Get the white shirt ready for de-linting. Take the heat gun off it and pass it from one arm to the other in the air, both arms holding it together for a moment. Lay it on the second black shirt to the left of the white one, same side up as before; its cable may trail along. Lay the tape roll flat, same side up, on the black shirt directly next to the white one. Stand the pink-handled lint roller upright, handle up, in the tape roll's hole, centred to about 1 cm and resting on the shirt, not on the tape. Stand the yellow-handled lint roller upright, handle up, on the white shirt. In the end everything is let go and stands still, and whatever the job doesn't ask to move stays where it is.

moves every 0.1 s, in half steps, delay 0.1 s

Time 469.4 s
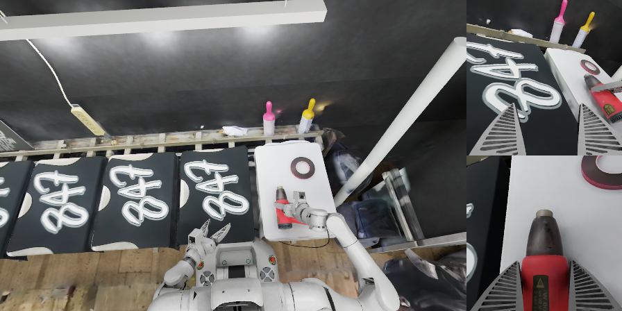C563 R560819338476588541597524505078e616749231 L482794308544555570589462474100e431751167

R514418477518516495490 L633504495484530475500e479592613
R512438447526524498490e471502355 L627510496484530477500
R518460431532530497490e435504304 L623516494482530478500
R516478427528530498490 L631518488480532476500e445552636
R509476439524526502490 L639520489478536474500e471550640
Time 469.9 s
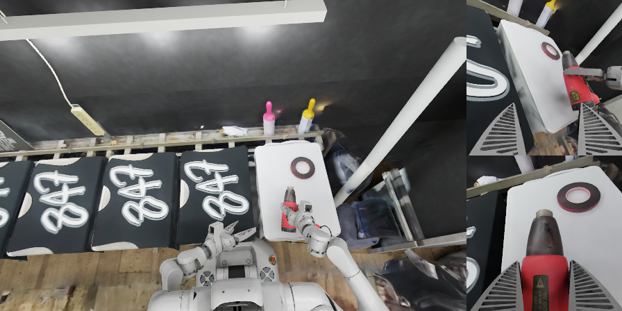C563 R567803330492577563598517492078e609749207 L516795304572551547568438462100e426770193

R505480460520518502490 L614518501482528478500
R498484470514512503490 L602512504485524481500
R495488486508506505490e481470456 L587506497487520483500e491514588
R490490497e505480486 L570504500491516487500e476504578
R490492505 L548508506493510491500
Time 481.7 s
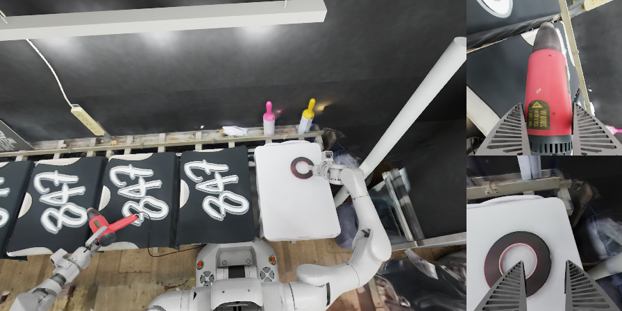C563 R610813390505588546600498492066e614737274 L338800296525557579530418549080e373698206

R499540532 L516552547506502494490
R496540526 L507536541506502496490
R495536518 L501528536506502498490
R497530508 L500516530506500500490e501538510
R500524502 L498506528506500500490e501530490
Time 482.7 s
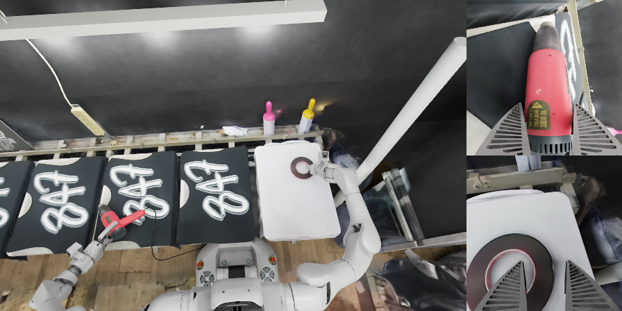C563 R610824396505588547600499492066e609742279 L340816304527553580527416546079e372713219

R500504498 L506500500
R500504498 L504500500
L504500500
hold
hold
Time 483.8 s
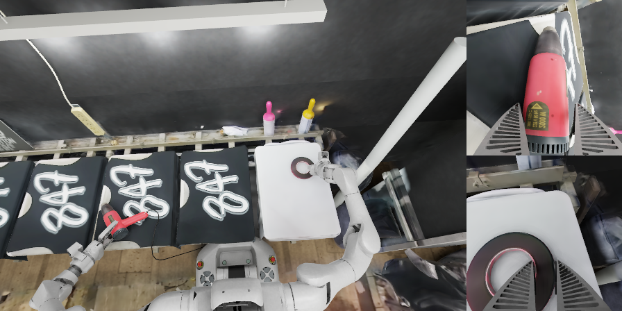C563 R610825396505588547600499492033e609742279 L341816304528552581527415546085e372713219

R502500500500500500469
R502500500500500500469
R500478500 L494500479
R498458500 L487496461
R468432501500496500490 L477474434
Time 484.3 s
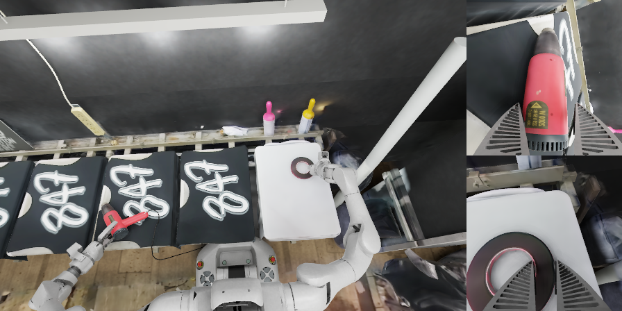C563 R610823395505589546600499492032e609742279 L340815303528552581527415545085e372712217

R437416505502492500490 L474448420e501468456
R395440506502486500490 L477424414496500502500e503444432
R367470503502482500490 L483408416496500502500
R349488502500480502490e476510524 L509426467502514520500
R347494502500480502490e472508528 L527450514511526539500
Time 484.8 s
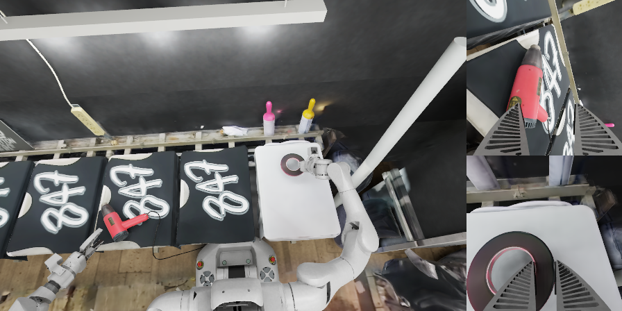C563 R589812395501589546600498501031e606742282 L335793291528550582531414541085e373702207

R353484512504482502490 L537468561520532550500
R351484510504482502490 L540484581522534552500
R347490504502480502490 L540484598526534552500
R345490506500480502490e452500544 L540476605528534552500
R343490504500480502490e450492548 L542478606528536552500
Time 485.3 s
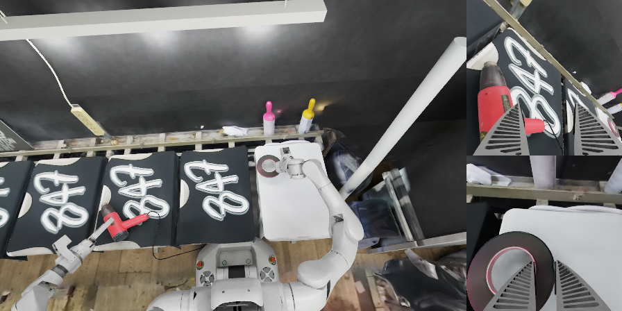C563 R554813395494589546598497518031e596745290 L345786308531547583572432512085e375698197

R352476514504482502490 L542476606528536552500
R351478512504482504490 L542474608528534552500e491524531
R347488504502480502490 L542474606526534550500e491524539
R353490504502480500490e428482546 L538472599525530544500
R353490504500482502490e428474544 L533472591523528540500
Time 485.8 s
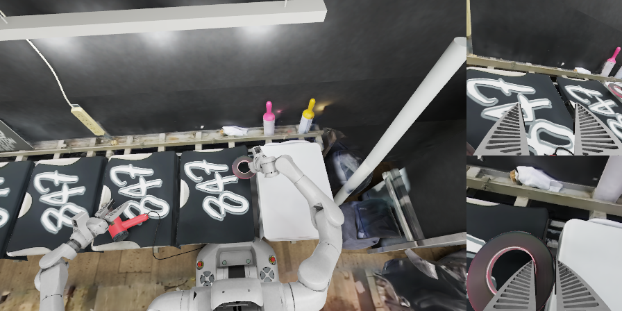C563 R518812395486589544594498533031e580745300 L356782332536544582592470476085e373702203

R372496514502486502490 L522480572519522534500
R387512511504486502490 L517482562516518529500
R422538502502490502490 L512486545512514523500
R452550500 L509488535511510517500e499512518
R478546500 L502494520505504508500e500514504
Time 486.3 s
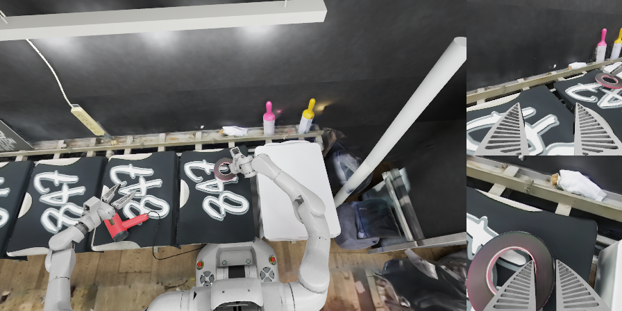C563 R493818396481588543590498543031e566744306 L363780346540543581590496457085e372703213

R490538495 L495486514
R496520498 L494494504
R498508498 L496504500
L498504500
L498504500
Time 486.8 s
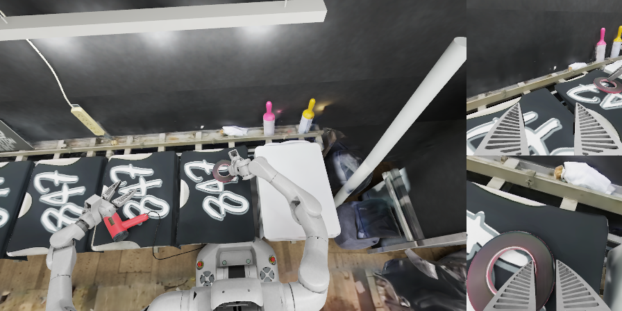C563 R491823396481588543590498543031e564745305 L363778348540542582590499456085e372705214

hold
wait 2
R500500500500498500534
R500500500500498500534
R502500500500500500531
R502500500500500500507
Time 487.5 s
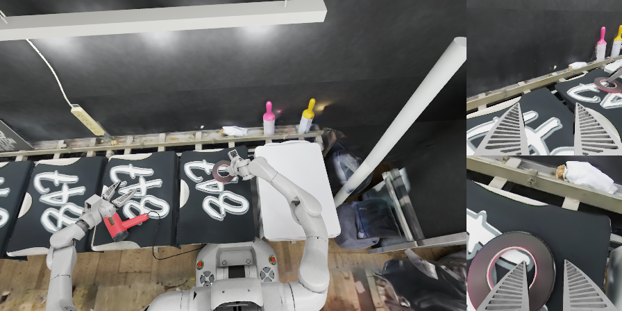C563 R490824396480588543590499544060e564746305 L363778348540542581590500456085e372705214

hold
hold
hold
R500480500
R500460500
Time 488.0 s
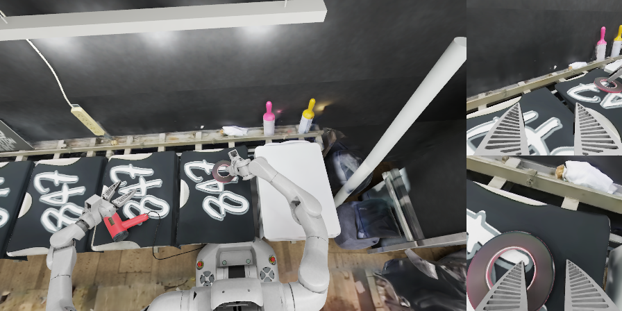C563 R491824396480588543590499544063e564745305 L363778348540542581590500456085e372705214

R502424504
R505398510504500500500
R528386528514504501500
R549384542524508504500
R576404558532512507500e590492481
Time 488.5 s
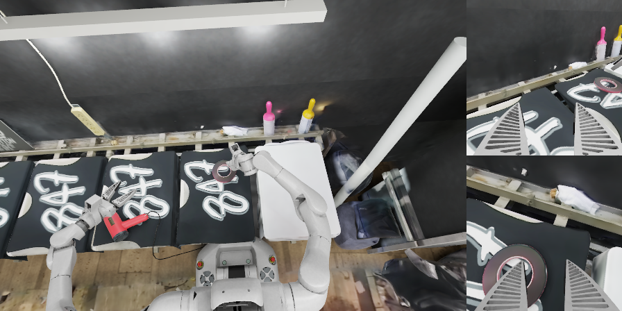C563 R494803399481585548590496543063e569741307 L363778348540542581590500456085e372705214

R589426565537514509500e599506464
R603440572542518507500
R601444568540518507500
R599446566538516507500
R601442566540516507500
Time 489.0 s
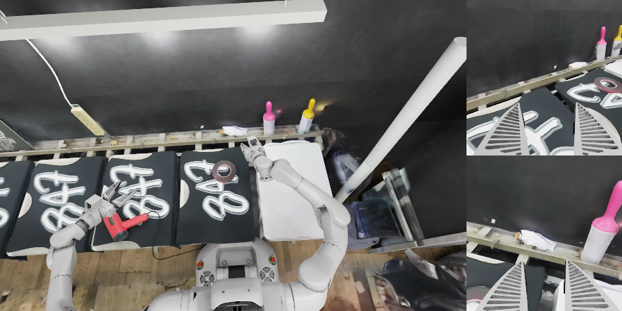C563 R516783416484562576595489528063e588743298 L363778348540542581590500456085e372705214

R601444566539516509500
R599446566539516509500
R589454569536514507500e511532461
R577462572532512507500e492534477
R547492566518508505500
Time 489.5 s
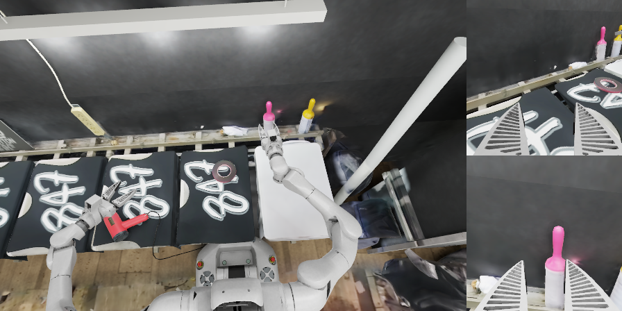C563 R540768435492531595599488512063e597747288 L363778348540542581590500456085e372705214

R523504564510504505500
R506504553506502502500
R497502542
R492498521
R493494507
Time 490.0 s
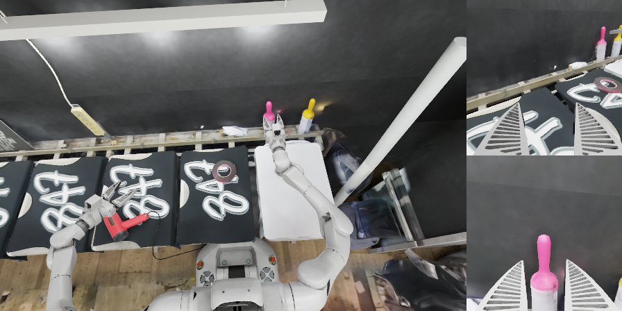C563 R545769447495525597599489508063e591750290 L363778348540542581590500456085e372705214

R496496502
R496496502
R496496502
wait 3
R499504518
R499510534
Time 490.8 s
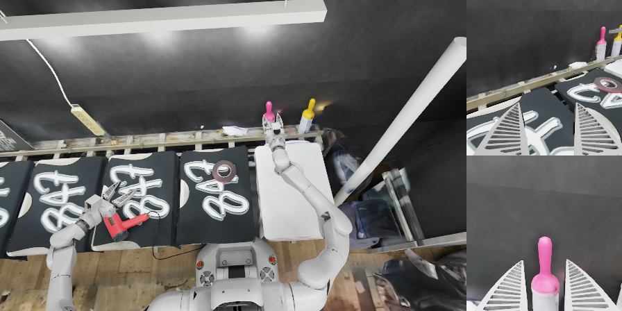C563 R544768448495524597599489508063e591750290 L363778348540542581590500456085e372705214

R498514556
R494516570
R492512570
R493506562
R494502546
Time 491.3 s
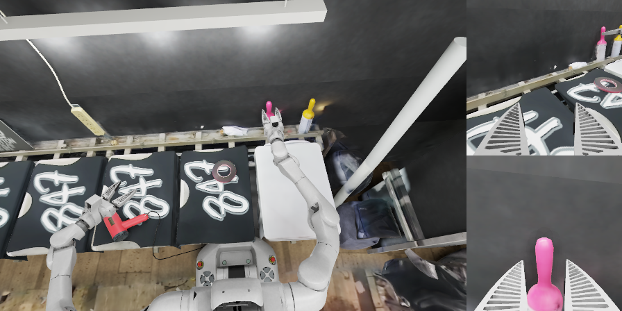C563 R544773462495524597599489508063e579749299 L363778348540542581590500456085e372705214

R495502534
R495500518
R498498506
hold
hold
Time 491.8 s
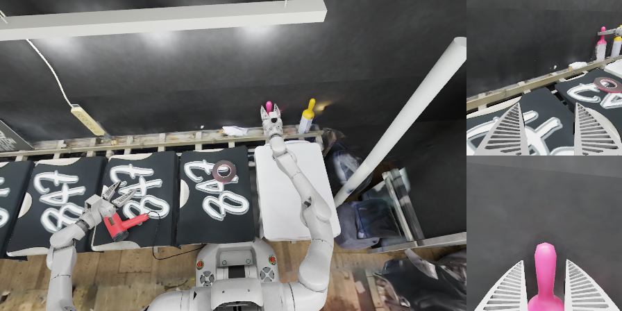C563 R543774468495524597599489508063e571747303 L363778348540542581590500456085e372705214

hold
R500500500500500500460
R500500500500500500460
R500500500500500500460
R500500500500500500474
R500500500500500500475
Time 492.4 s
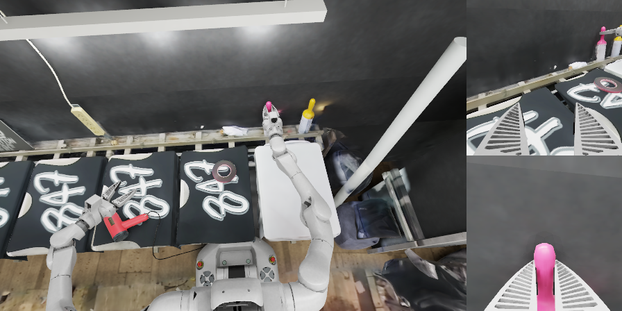C563 R543774468495524597599489508026e572746303 L363778348540542581590500456085e372705214

R500500500500500500475
R500478500
R500458500
R502420498
R504392496
R473402464502492504490
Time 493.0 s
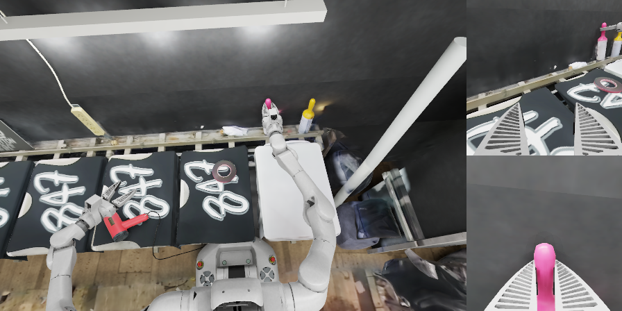C563 R542764467494524597599489509026e575745303 L363778348540542581590500456085e372705214

R443428429502484504490
R425474404502482502490e550532456
R420500395502480502490e540542449
R411522389500478502490
R414520391500478502490
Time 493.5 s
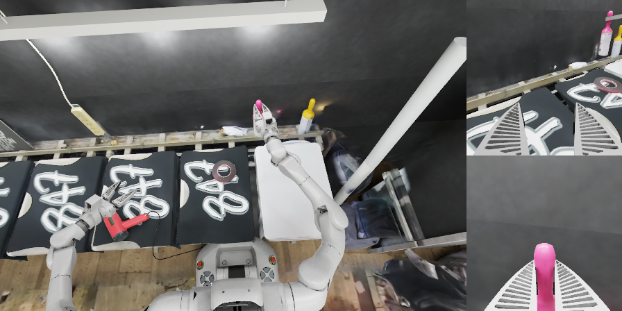C563 R524750448479521596597491523026e586747296 L363778348540542581590500456085e372705214

R416512393500480504490
R416508393500480504490
R414504393502480504490e513532457
R414502395502480504490e507534458
R410514393500478504490
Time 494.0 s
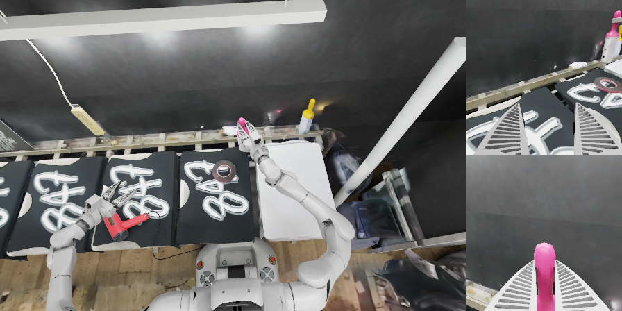C563 R501750422461518590591493541026e593753286 L363778348540542581590500456085e372705214

R408510392502478504490
R416506401502480504490
R419510403502480504490
R438518425502484502490
R449532438500488502490e488528469
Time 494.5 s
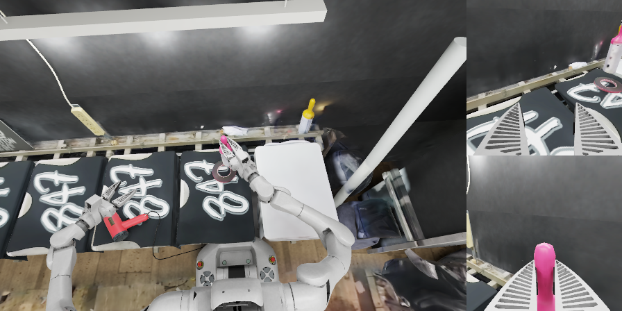C563 R480752397445515582582495556026e594758279 L363778348540542581590500456085e372705214

R473536466500494502490e488528471
R485540483
R500522498
R498512496
hold
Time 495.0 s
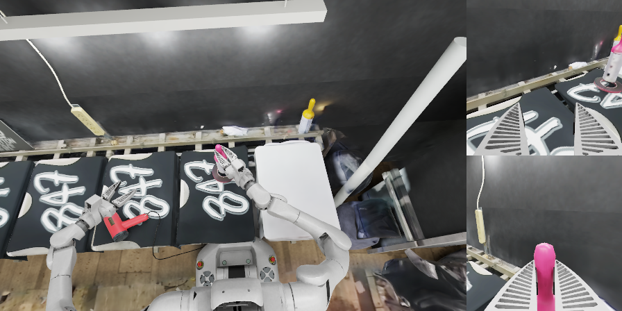C563 R474759391441514580580495560026e593762274 L363778348540542581590500456085e372705214

hold
R500514500496500500490
R502528500494500498490
R502536498494500500490
R500540496
R500534498
R500526500
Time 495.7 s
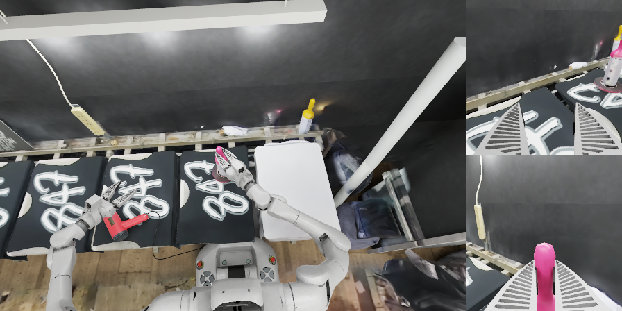C563 R475765391441517579580497560026e592763273 L363778348540542581590500456085e372705214

R500516500
R500508498
hold
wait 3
R500500500500500500539
R500500500500500500539
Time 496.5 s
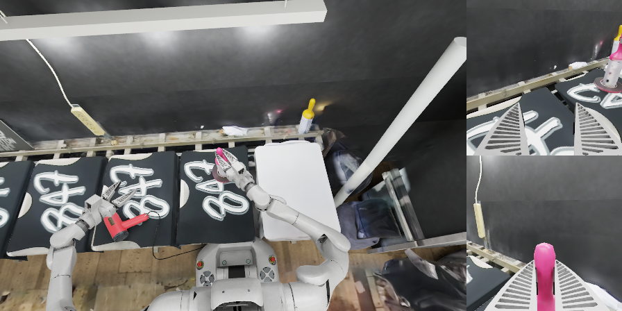C563 R475767391441517579580497560026e592763272 L363778348540542581590500456085e372705214

R500500500500500500533
R500500500500500498508
hold
hold
hold
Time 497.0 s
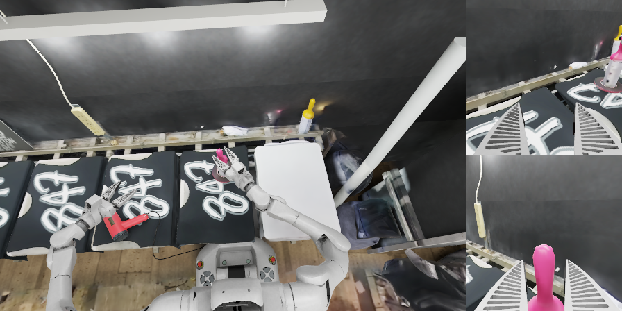C563 R475767391441517579580497560063e593763271 L363778348540542581590500456085e372705214

R513492485
R524486470
R556478454498504500500
R581474446498506500500
R607486488496514498500
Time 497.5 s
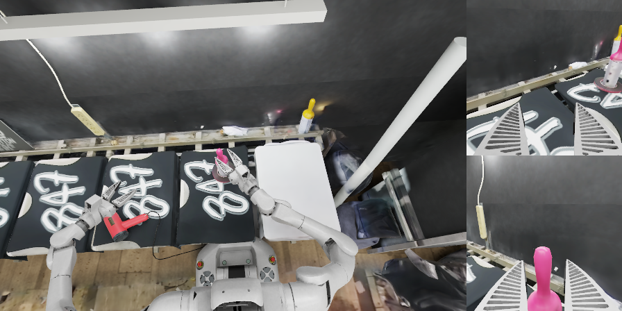C563 R481763384442517580581497559063e599760268 L363778348540542581590500456085e372705214

R625502538496522498500
R631504563496526498500e526484476
R631508567494528498500e516492479
R627520562492528497500
R627514564494528498500
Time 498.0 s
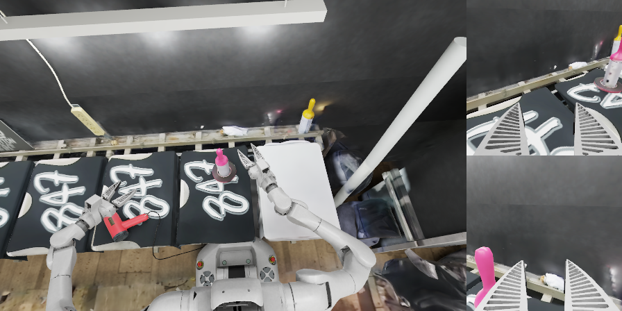C563 R508760393457519588589497545063e609754261 L363778348540542581590500456085e372705214

R629504566496528498500
R629500568496526500500
R631500569496526500500e496502506
R633498569496528498500e487510511
R625510564494528500500
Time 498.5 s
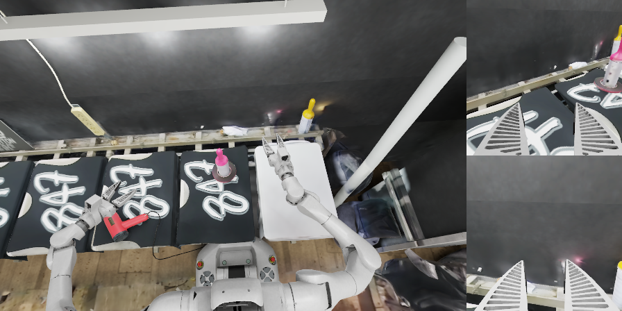C563 R543761411481523595598496521063e611751263 L363778348540542581590500456085e372705214

R625506566496528500500
R629492570498528500500
R629492570496528500500
R627492570496526500500
R625494570498526500500e464508549
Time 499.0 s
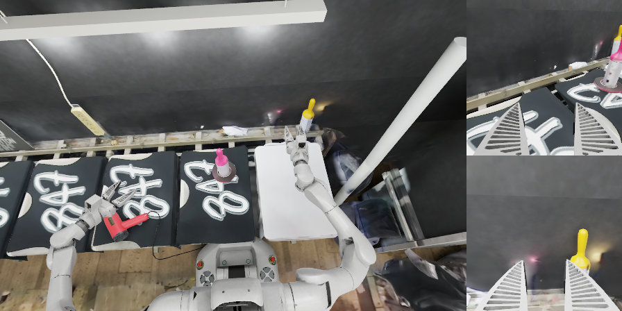C563 R575763427504527596600495497063e606752270 L363778348540542581590500456085e372705214

R609502573498522500500e453510556
R592506580498520502500
R564506579500512502500
R538506573500506502500
R521500558
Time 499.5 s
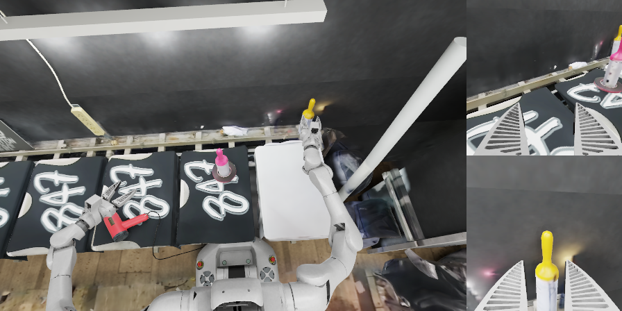C563 R599767445520530593598493481063e597752282 L363778348540542581590500456085e372705214

R510496545
R504496526
R499494510
R498494504
R498496502
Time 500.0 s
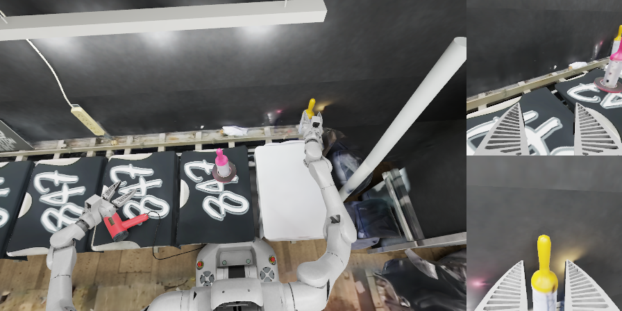C563 R601767452520530593598494480063e592751289 L363778348540542581590500456085e372705214

R498496502
hold
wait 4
R503506516
R507512533
R512514555
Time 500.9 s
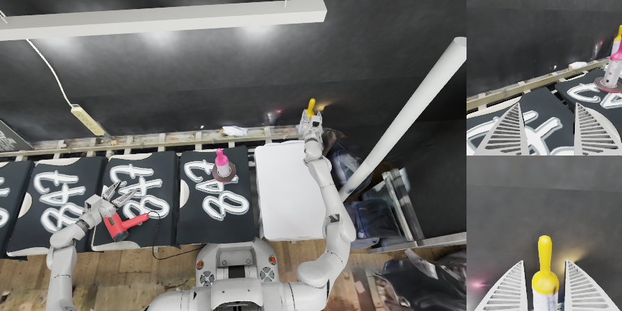C563 R601768454520530593598494481063e590750291 L363778348540542581590500456085e372705214

R514516571
R513510569
R511504563
R506500547
R503498536
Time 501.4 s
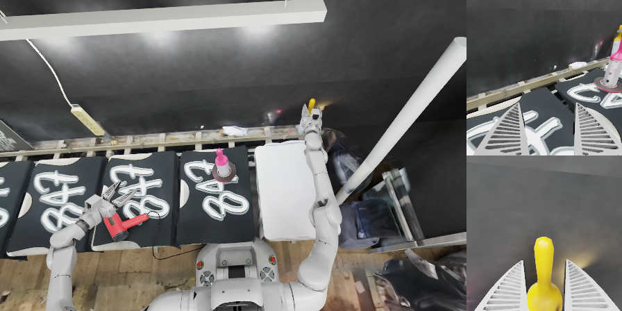C563 R605774469520530593598494481063e577742304 L363778348540542581590500456085e372705214

R500496520
R497492508
R498496502
hold
hold
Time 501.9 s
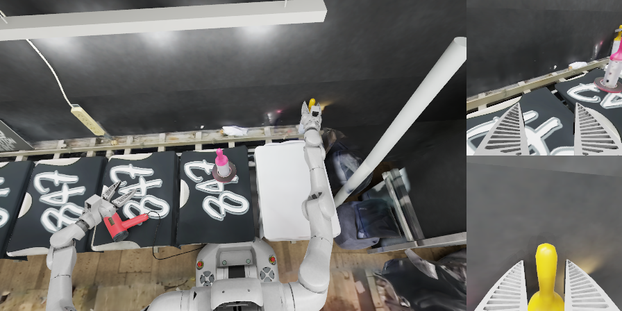C563 R605773472520529593598494481063e570737309 L363778348540542581590500456085e372705214

hold
hold
R500500500500500500460
R500500500500500500460
R500500500500500500460
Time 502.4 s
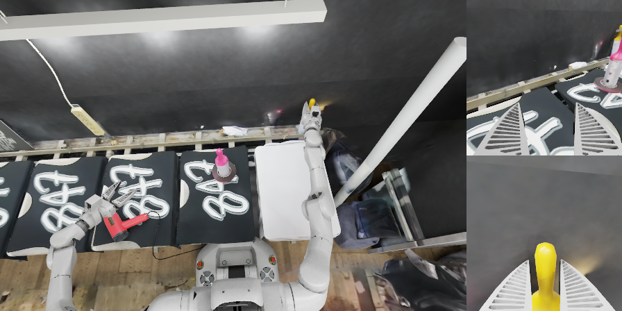C563 R605773472520529593598494481038e570737309 L363778348540542581590500456085e372705214

R500500500500500500471
R500500500500500500471
R500500500500500500471
R500478500
R500456500
R507420493
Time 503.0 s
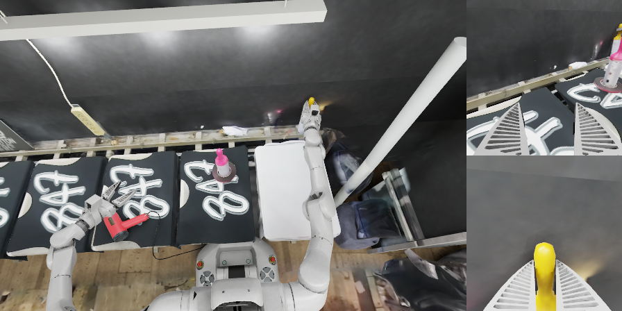C563 R603770473520529594598494481030e572737308 L363778348540542581590500456085e372705214

R509398487
R504418446502502500490
R503464442
R497492409500500500490
R494500377502500502490
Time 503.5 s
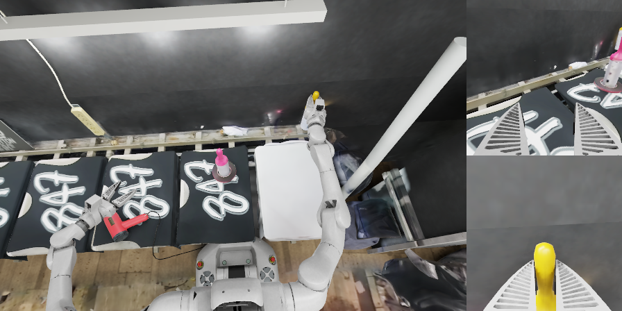C563 R603751464520527594598496480030e586741299 L363778348540542581590500456085e372705214

R492512353502498500490
R488536347500498500490e565564369
R488534347e551554368
R478548352498498502490
R477546360
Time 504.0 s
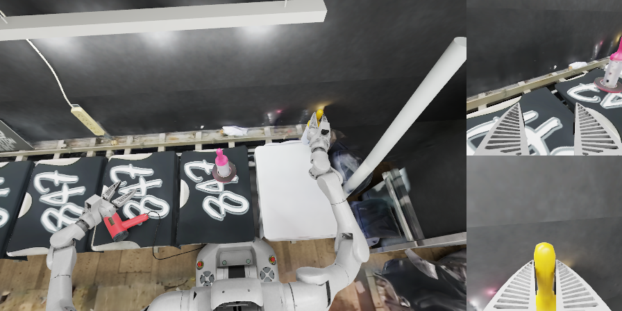C563 R601747431520522595598499480030e603754272 L363778348540542581590500456085e372705214

R483552382498500502490
R486566401498498502490
R491574435
R495578463e486526445
R497560484e482524471
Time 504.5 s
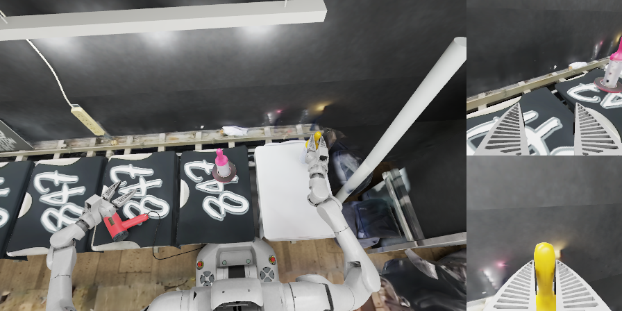C563 R598758408519522596598500480030e608758248 L363778348540542581590500456085e372705214

R497550492
R500526498
R500514498
R500504498
R498506498
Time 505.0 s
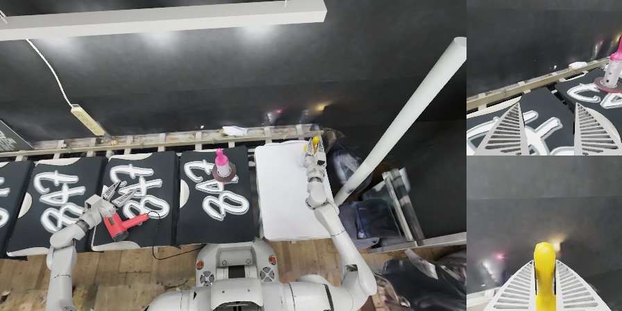C563 R598765407519522596598501480030e606761245 L363778348540542581590500456085e372705214

R498504498
R498504500
hold
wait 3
R500500500502500500540
R500500500502500500540
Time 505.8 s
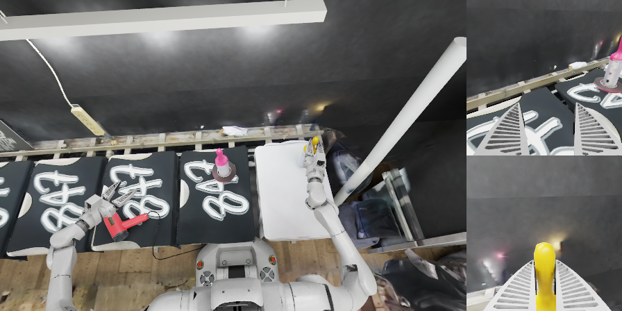C563 R598766407519522596598501481032e606761245 L363778348540542581590500456085e372705214

R500502498500500500536
R500504498498500500510
hold
hold
hold
